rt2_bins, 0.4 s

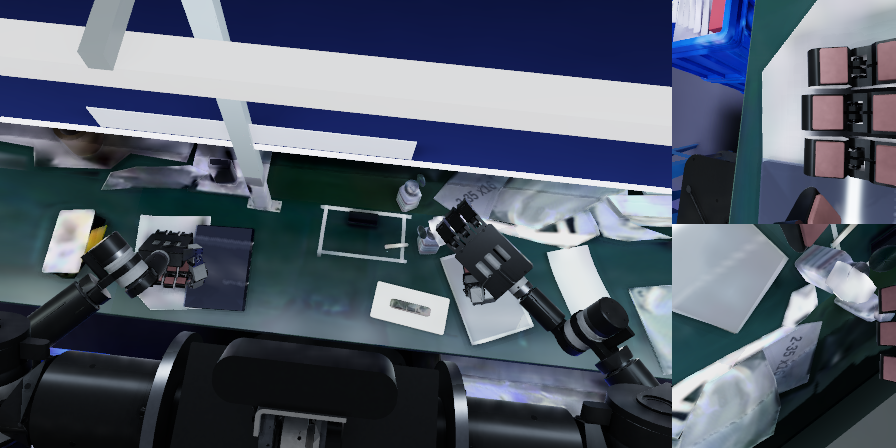R 428 -321 182, 3 73 -69, 100 0 5, 89, tips -32 88 164, 5 182 205, 2 208 181, 3 227 151. L 314 393 14, 4 -70 -71, -14 -71 69, 18, tips -19 -100 155, -36 -113 134, -42 -133 111, -40 -152 86. Camera 22 -24 1405, 34 2 -94, 11 -99 2

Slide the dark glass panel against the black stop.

0 128 128 128 128 128 128 61 128 128 128 128 128 128 128 128 128 128 128 128 128 112 128 129 126 133 218 128 128 128 128 128 128 128 128 128 128 128 128
